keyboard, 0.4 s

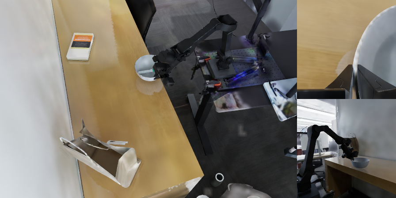R 41 1001 774, -60 80 -8, -38 -19 91, 3. Camera 1075, 0 84 53, 100 0 0

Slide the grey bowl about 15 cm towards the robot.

> d13 f3 w2 x3
